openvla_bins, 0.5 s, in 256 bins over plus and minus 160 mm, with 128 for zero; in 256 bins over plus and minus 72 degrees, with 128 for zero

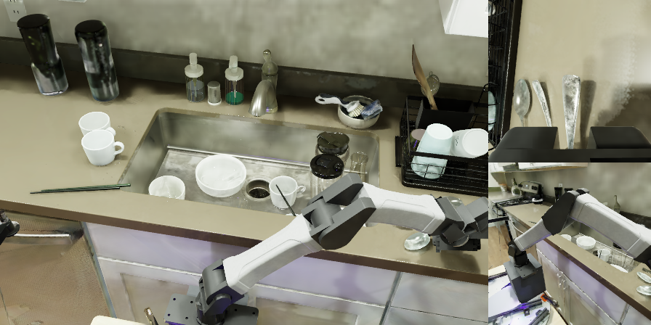R 479 179 1236, 42 16 89, -4 99 -16, 4. Camera 993, 0 -73 -68

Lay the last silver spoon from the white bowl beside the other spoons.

128 128 128 128 128 128 103
